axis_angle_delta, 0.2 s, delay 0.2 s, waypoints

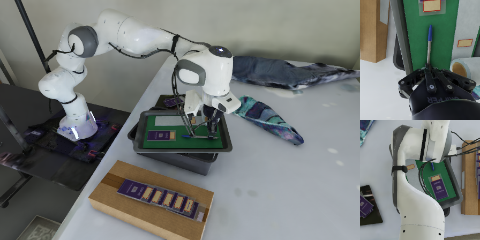R 727 -64 138, 0 0 -100, -24 97 0, 7. Camera 805 -671 714, -25 73 -64, 95 32 0

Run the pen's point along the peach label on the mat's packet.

position: 0.0 0.0 -0.2; rotation: -0.27 0.76 0.59 0.4; gripper: 0.3
